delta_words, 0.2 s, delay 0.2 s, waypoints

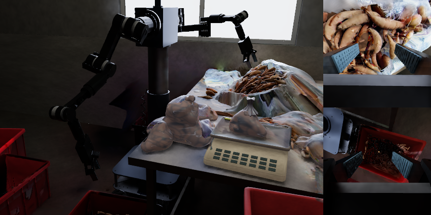R -315 769 1180, 21 96 19, 4 19 -98, 68. L 662 413 2041, 46 88 9, 62 -39 69, 79. Base. Camera 641, 0 34 94, 100 0 0

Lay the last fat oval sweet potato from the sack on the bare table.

R right 0 tipaway 0 open 1 L right 12 down 21 away 5 tipaway 0 close 15 B500500501
